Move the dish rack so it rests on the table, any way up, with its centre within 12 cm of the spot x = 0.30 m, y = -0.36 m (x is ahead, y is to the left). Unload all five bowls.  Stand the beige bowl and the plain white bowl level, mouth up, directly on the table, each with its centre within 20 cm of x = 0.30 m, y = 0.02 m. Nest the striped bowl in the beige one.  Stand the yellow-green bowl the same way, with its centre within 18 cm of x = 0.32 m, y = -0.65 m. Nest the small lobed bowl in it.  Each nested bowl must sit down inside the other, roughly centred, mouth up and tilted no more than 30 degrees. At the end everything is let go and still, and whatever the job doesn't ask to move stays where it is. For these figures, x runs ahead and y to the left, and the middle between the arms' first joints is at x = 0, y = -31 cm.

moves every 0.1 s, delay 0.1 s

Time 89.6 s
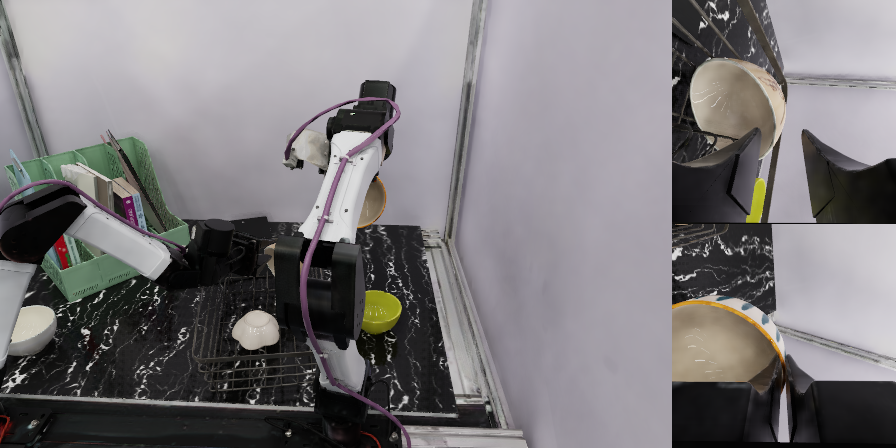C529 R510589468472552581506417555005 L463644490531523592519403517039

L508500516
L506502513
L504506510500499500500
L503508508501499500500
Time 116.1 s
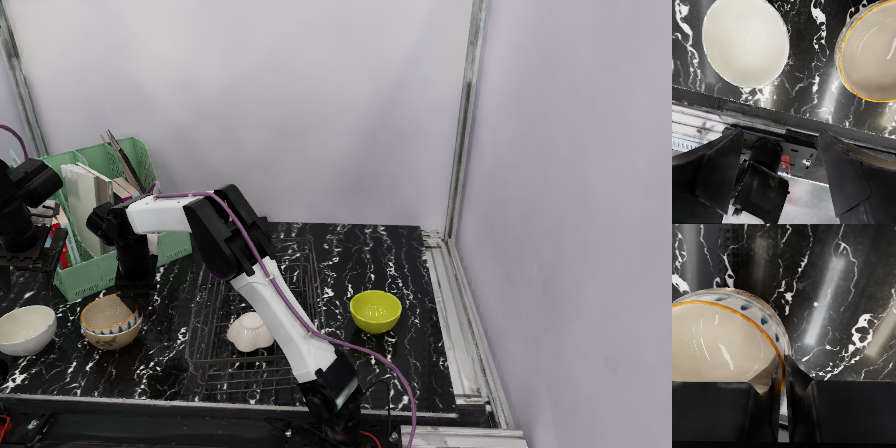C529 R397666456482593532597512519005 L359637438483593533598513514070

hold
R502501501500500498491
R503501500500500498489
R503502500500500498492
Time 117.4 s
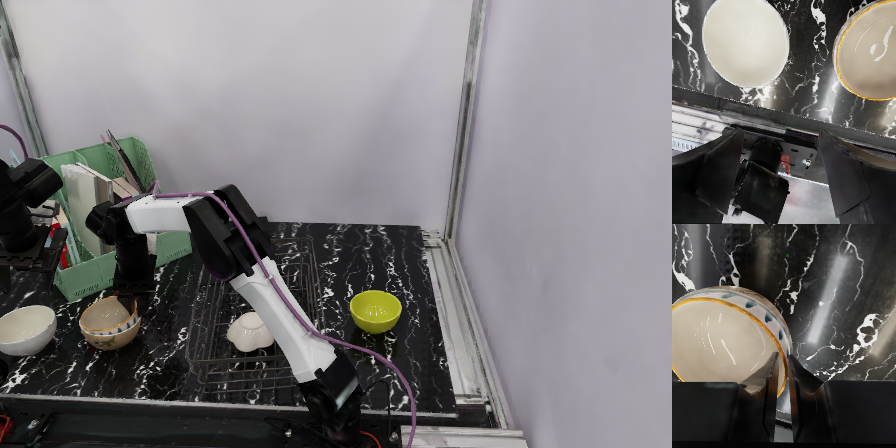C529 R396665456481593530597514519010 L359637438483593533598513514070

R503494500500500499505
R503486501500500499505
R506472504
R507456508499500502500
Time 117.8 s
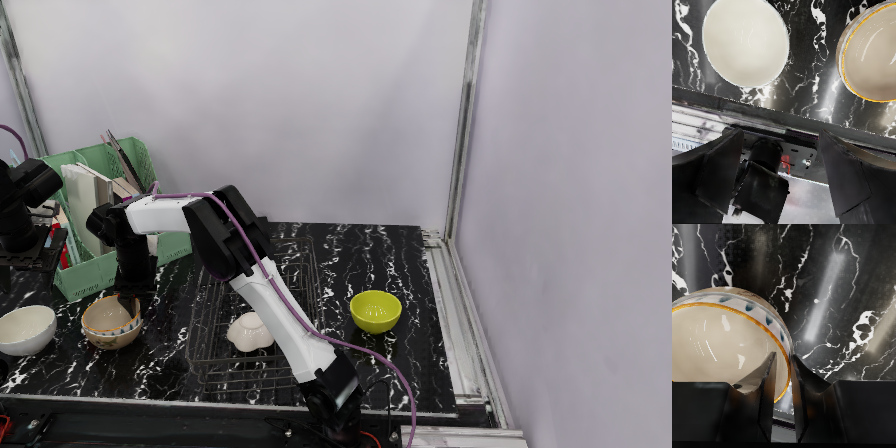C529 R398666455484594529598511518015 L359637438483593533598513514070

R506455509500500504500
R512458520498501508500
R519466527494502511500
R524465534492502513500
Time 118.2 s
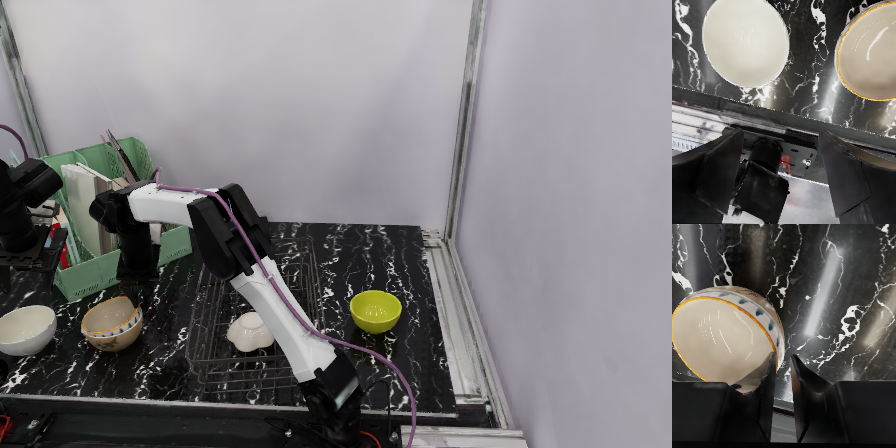C529 R401660458484595526598513516015 L359637438483593533598513514070

R518465527495501512500
R514462525496500515500 L508500503499503500500
R510458522497498519500 L516500506499505499500
R511455525496498522500 L523500509498507499500
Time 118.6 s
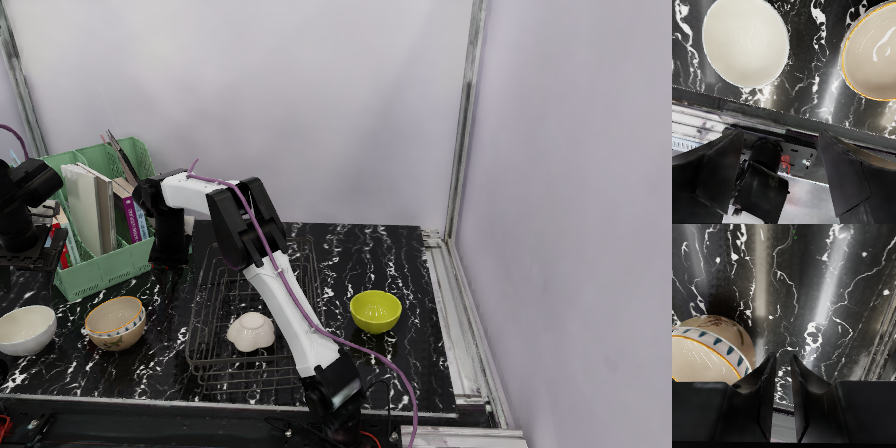C529 R410660468481597517598518508015 L360636439484593532598513513070

R509455523499499520500 L521500507498506498500
R514452527501500521509 L528499509498507498500
R513449524502499522509 L535499509498509497500
R515447525502498524506 L546500511497512496500
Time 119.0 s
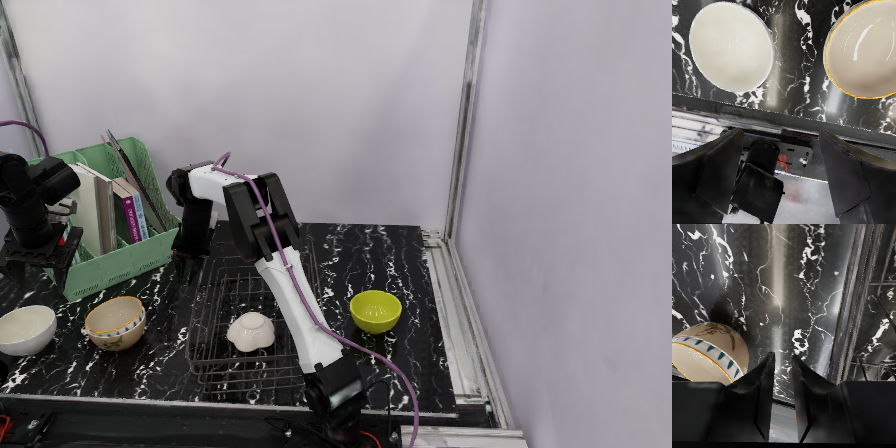C529 R418659476473596512596527501020 L366636441485594531599514506070

R509449520504498522500 L537501507497509496500
R515450523505499522505 L537501507497508496500
R520451524506499521505 L540499507498508496500
R526450526506499522500 L548498508498511495500
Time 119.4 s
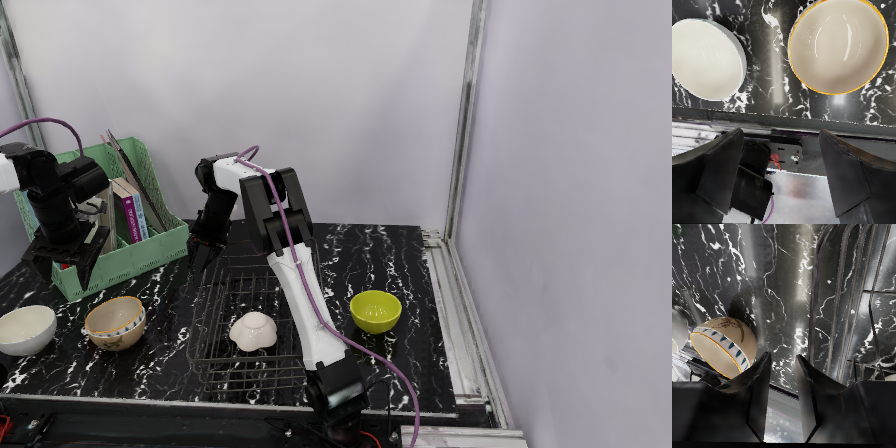C529 R424653482458590509590543497027 L377636444488595529599514493070

R522453523507499518500 L540500505498509496500
R524452522508500518505 L539501504497508496500
R525452519509499518505 L541500505498508496500
R528448520510499521500 L549499506498510496500
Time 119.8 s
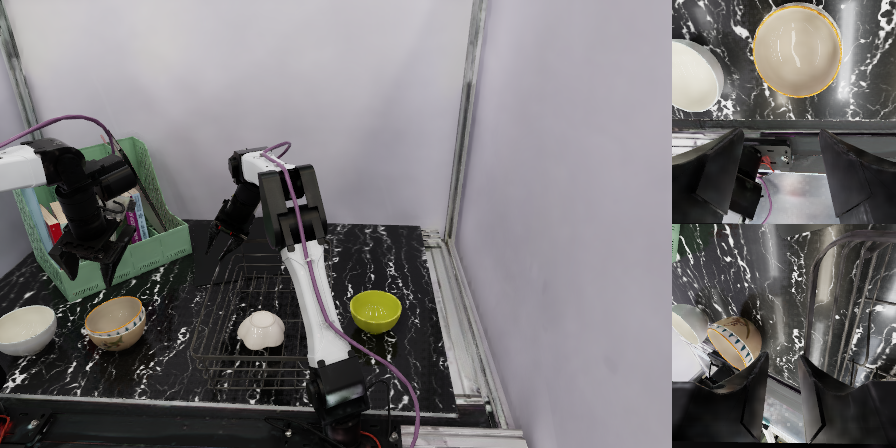C529 R433650488449586509585551492030 L387636446491596528598514484070

R522450517510499519500 L540501502498509496500
R521446516512498520500 L539502501498508497500
R520443514514497521500 L540502502498508497500
R523440513515497522500 L547501504498510496500
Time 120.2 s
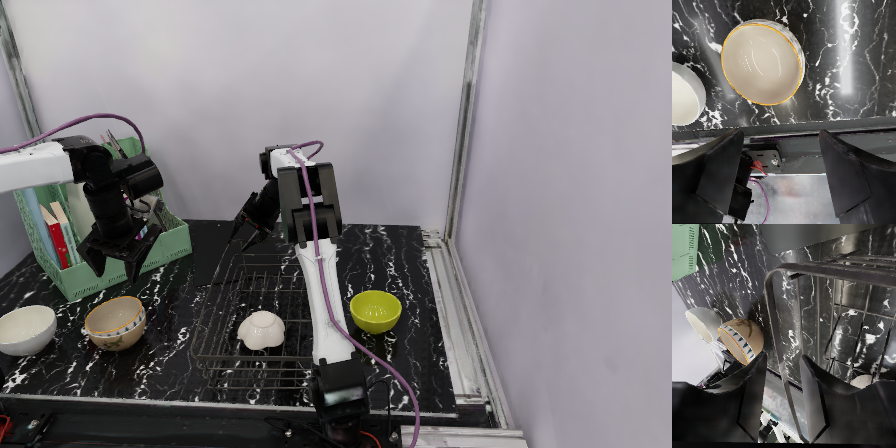C529 R444647494442580512579560487032 L398636447494596528596513475070

R518443511514497520500 L539503501497508497500
R523442512516498519506 L537505500497508497500
R523442510516498519506 L539504501498509497500
R528439510517498521505 L546505502498511497500
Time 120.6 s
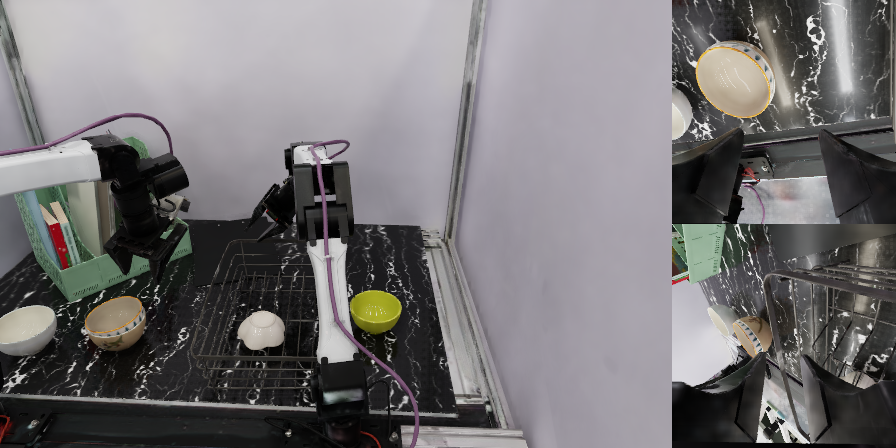C529 R454642499432571517570570486037 L411637450498596527594511468070

R521442506517497518500 L539506499498510498500
R525442505518498518500 L537509498498510498500
R525442503519497518500 L537509499498510498500
R529439502520498519500 L545509501498511497500
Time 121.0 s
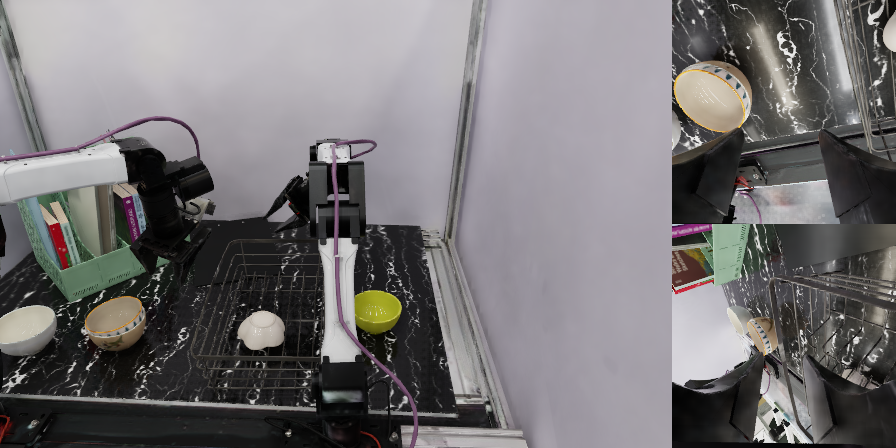C529 R464637502425562523561578486038 L422639451500596527592511461070

R522442501519497516500 L539509500498510497500
R512448499518497512500 L538514498498510497500
R499454495516495509500 L538515497498511497500
R492457494516494507500 L547516499499512496500
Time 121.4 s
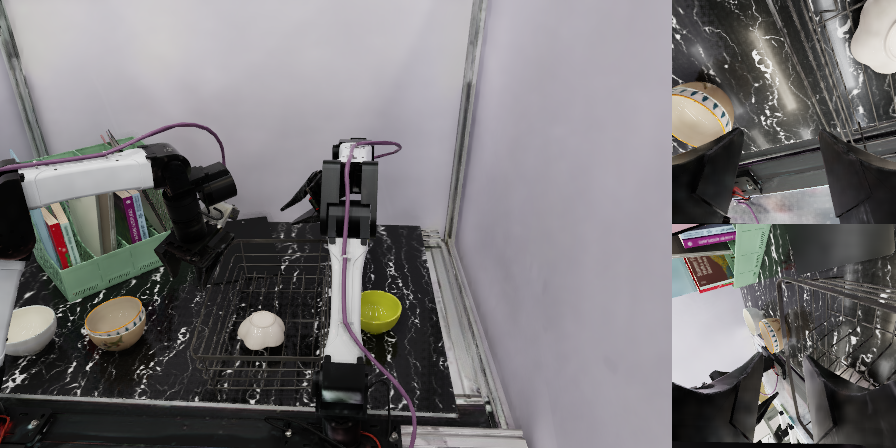C529 R473633504422555529554583487038 L431642452502597526589510456070

R491458493515494506500 L552521499499512495500
R492459494515495506500 L551525498498512495500
R492459494514495506500 L546524497498511495500
R493461494513495505500 L536516497498509495500
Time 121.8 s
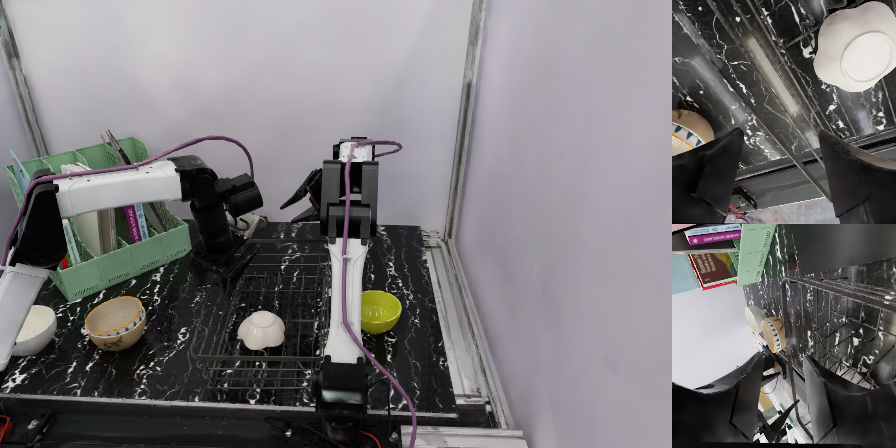C529 R473631504420553529553584491038 L443649453505597525585509448070

R494470495510496504500 L532513496499509495500
R496482497506498502500 L529511494499508496500
R498493500503499501500 L528511494499508496500
L526512493499507496500
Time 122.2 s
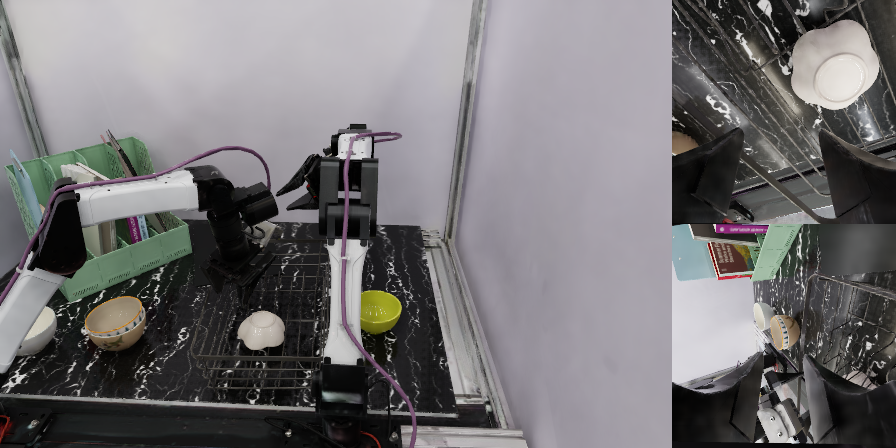C529 R471622502417546531550587502038 L451654453508597524582507444070

R501502502 L522511492498507497500
R501503502 L520508493499506496500
R501503502 L520506494499506496500
R501503502 L518506493499506496500
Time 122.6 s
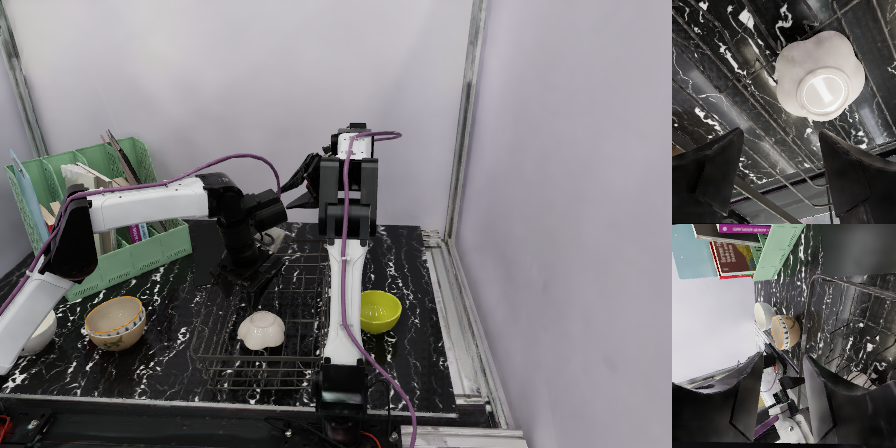C529 R471622502417546531549587502038 L454656453509597523581506442070

R501503502 L518507493499506497500
R501502502 L518508493498505497500
R501502501 L516506493499505497500
R501503501 L513504493498504497500
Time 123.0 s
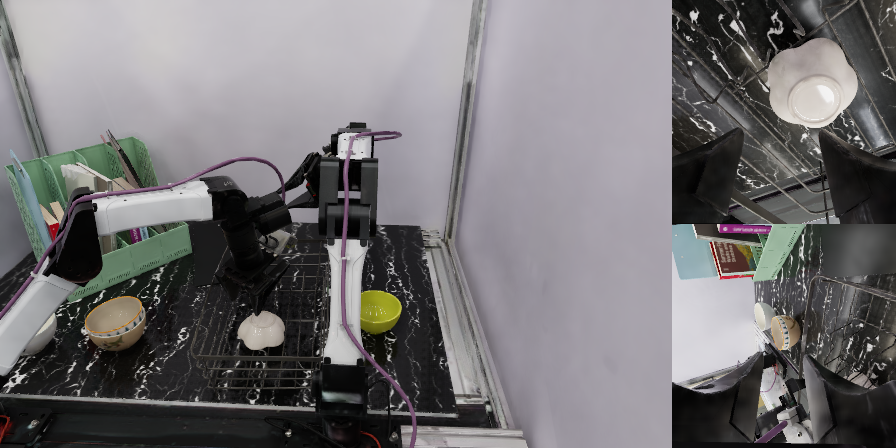C529 R471621502417546532549587503038 L457658453511597523580506440070

R501505501 L510502492498504497500
R501505501 L510501492499504497500
R501505500 L510501493499504498500
R501505501 L509501493499504498500
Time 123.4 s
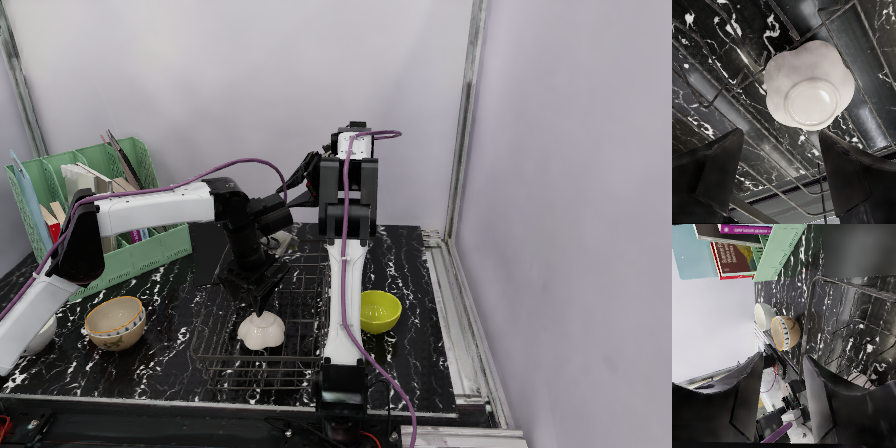C529 R471621502417546532549587503038 L458659453511597523580505440070

R501505501 L508501493499504498500
R501505500 L506501495499503498500
R501504500 L503502498
R501503500
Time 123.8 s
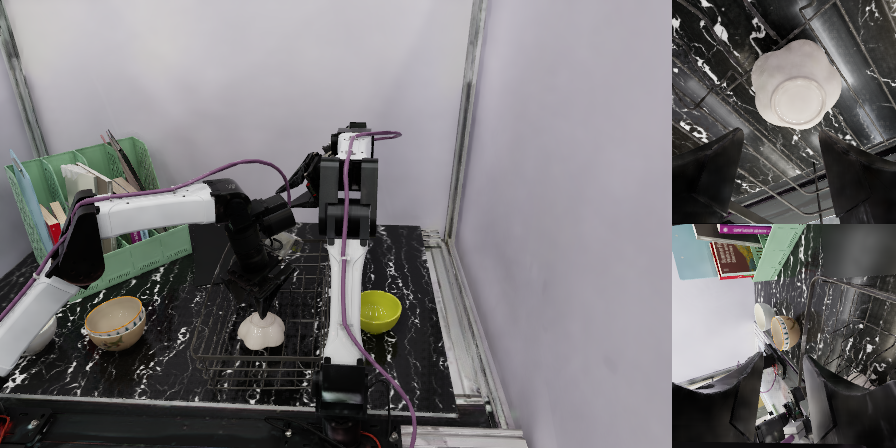C529 R471621503417546532549587503038 L460658451514597522578503437070

R501502500 L498502500
L497502500
L497501500
L497500500
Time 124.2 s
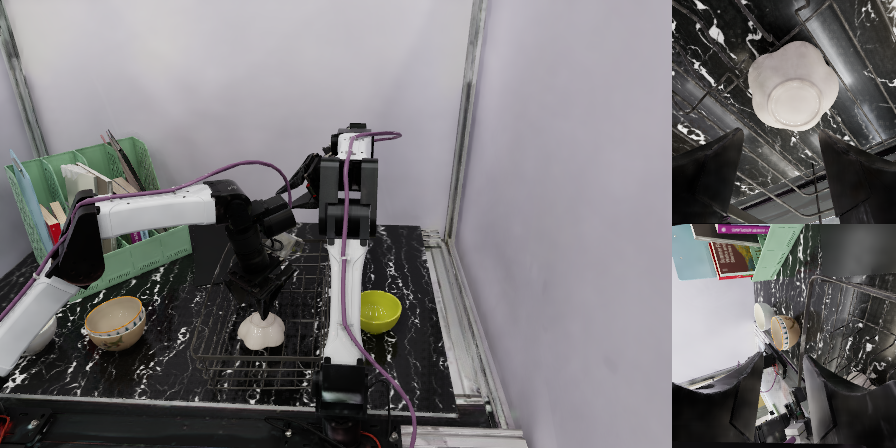C529 R471622502417547531550587502038 L460659451514597521577502437070

L498499500
L499497501
L500496501
L500496501
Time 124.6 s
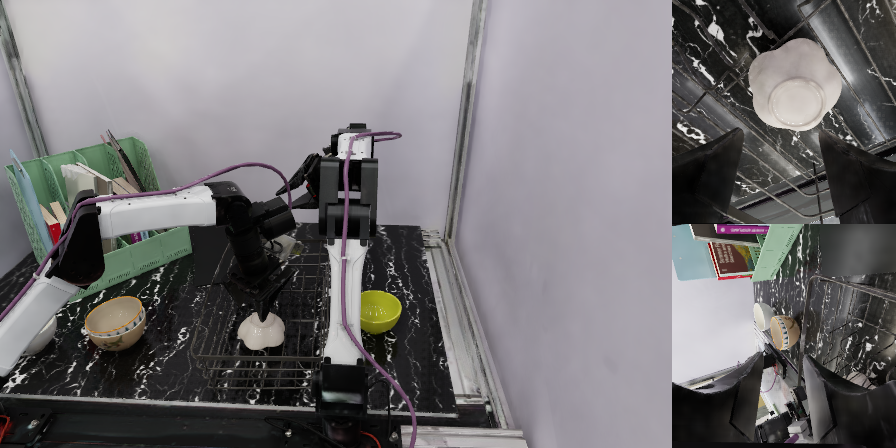C529 R471622502417547531550587502038 L460660451514597521577503437070

L500497500
L500496500
L500497500
L500497501
L500497501
L500497500
L500497500
L507496502503500497500
L513495505506500494500
L517497506508500492500
L518498506509501491500
L515499505508500493500
L512500505506500494500
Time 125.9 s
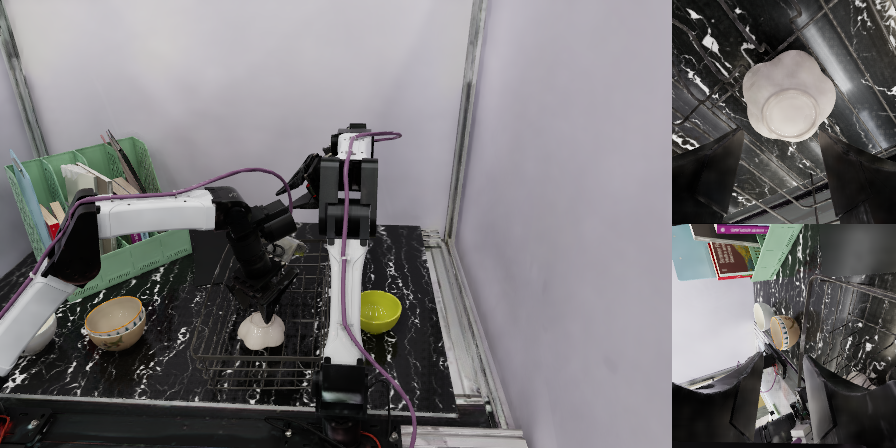C529 R471622502417547531550587502038 L462662451518595524577502436070

L509499506505499495500
L505501505503499497500
L504501504503499498500
L504500504503499498500
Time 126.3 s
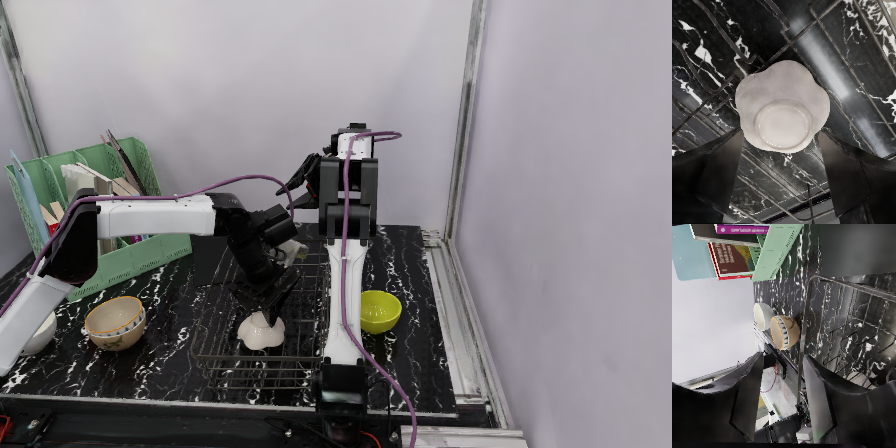C529 R471622502417547531550587502038 L464664451521594526577501436070

L502503503503499498500
L501504503
L502503503
L503497504503500498500
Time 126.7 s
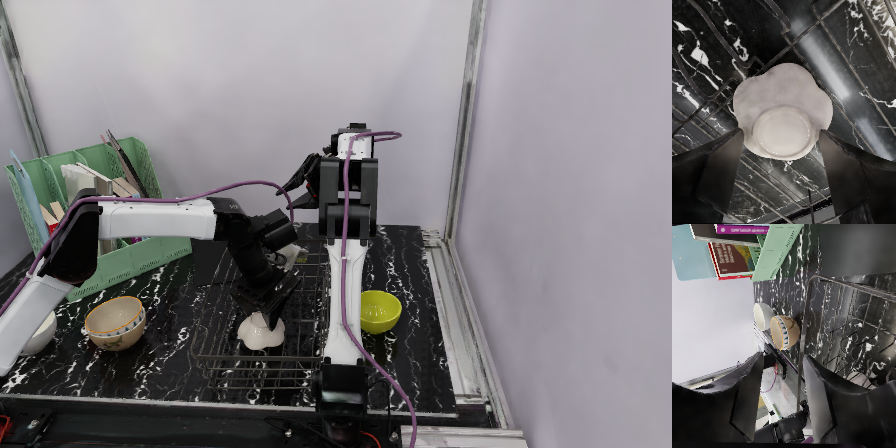C529 R471622502417547531550587502038 L464666451521594526577501436070

L503496504502499498500
L502496503
L501496503
L501496502
L501496502
L501496502
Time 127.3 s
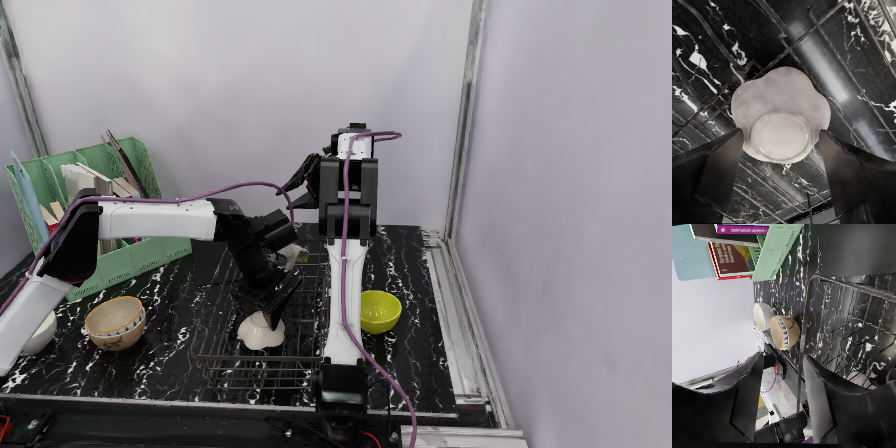C529 R471622502417547531550587502038 L465666452522594527577500436070

L500496502
L500497502
L500498501
hold
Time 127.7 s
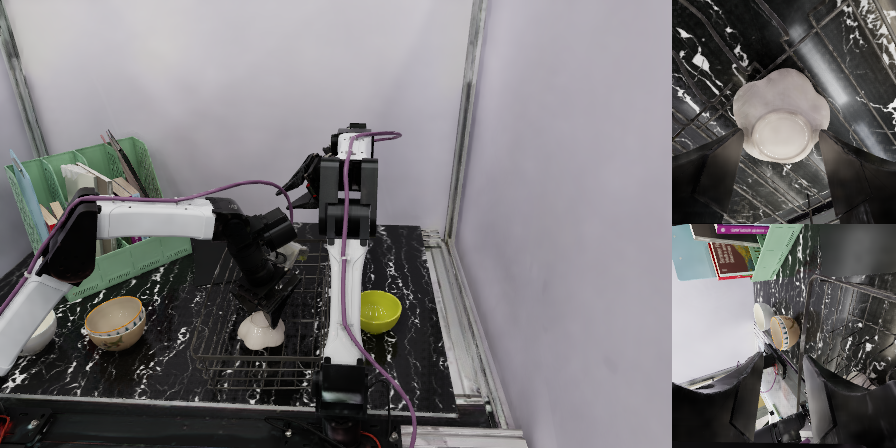C529 R471622502417547531550587502038 L465665452523593528577500436070

hold
hold
hold
L500501499500500501460
L500501499500500501460
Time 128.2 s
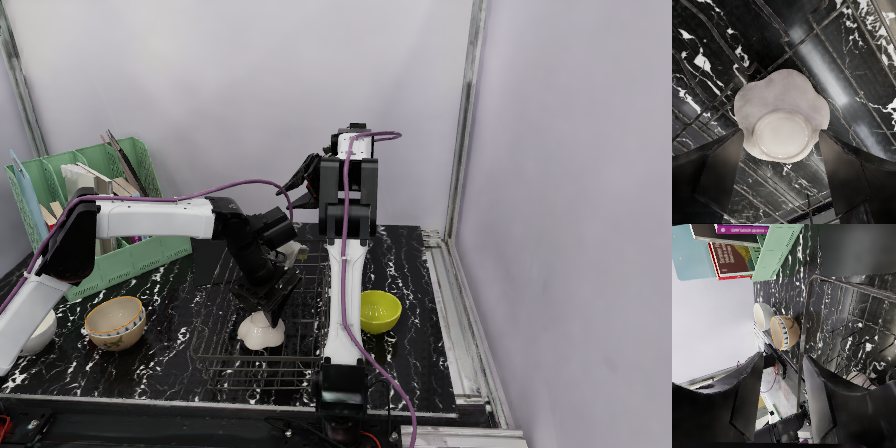C529 R471622502417547531550587502038 L465665452523593528577501436059

L500501500500500500460
L500502499499500501460
L500503499499500500460
L500502499499500500460
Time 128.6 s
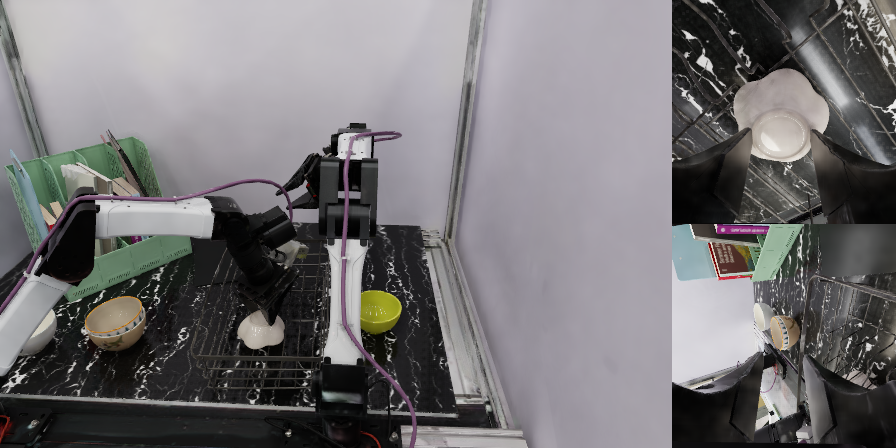C529 R471622502417547531550587502038 L465665453523593529577501436054

L500502499
L500502499
L500502499
L500502499
L500502498
L500502498
L500502499
L500502499
L500502499
L500502499
L500502499
L500502499
L500502499
L500502500
hold
hold
L500502499
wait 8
L499499500
L500497500
L500493500
L500489500
L500483500
L500478500
L504471500502501499490
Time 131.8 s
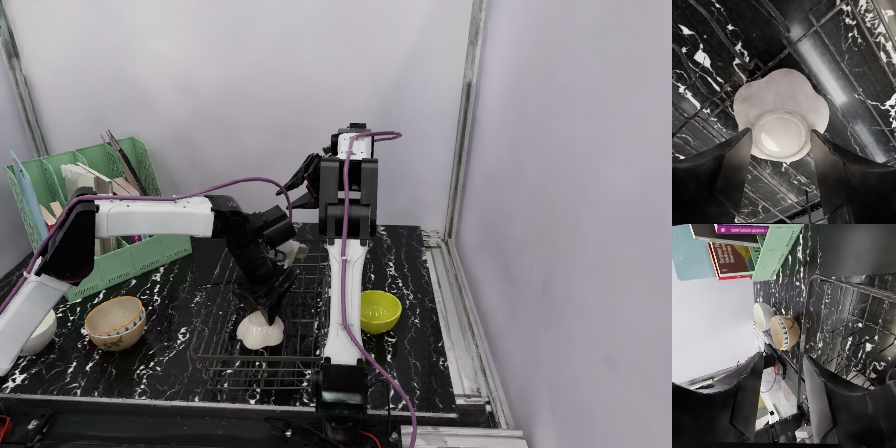C529 R471622502417547531550587502038 L465664452522593528578500437054

L506468498503501498490
L508463496505501495490
L509460493506501494490
L508450494508501490490
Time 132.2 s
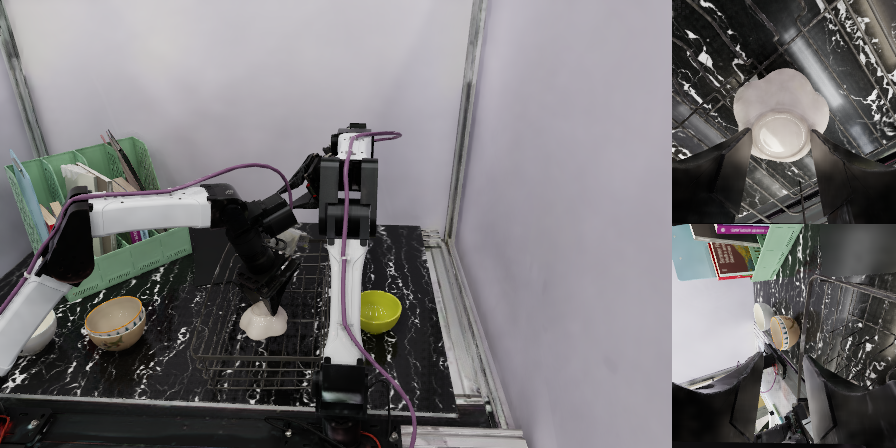C529 R471622502417547531550587502038 L467658451525593528577498437054

L508434497511500486490
L507418501514500481490
L505425505513499483490
L505425506514499481490
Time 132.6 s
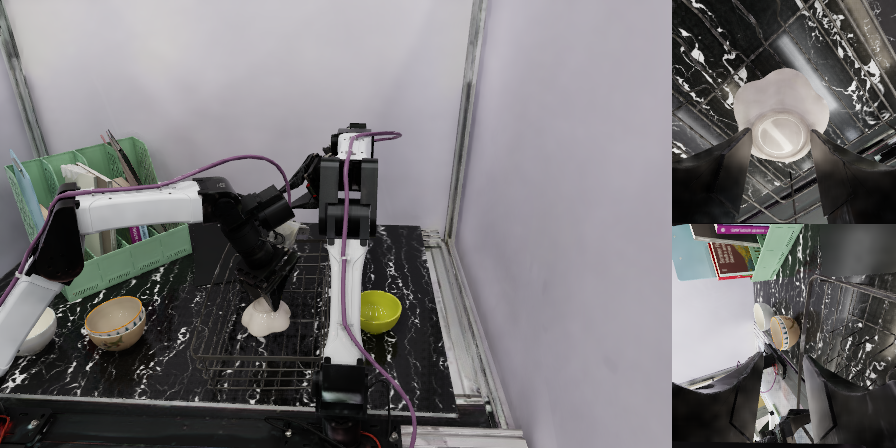C529 R471622502417547531550587502038 L468646447534589531576494436054

L505446507511499486490
L504462507509499490490
L504470507508499493490
L504473507508499494490
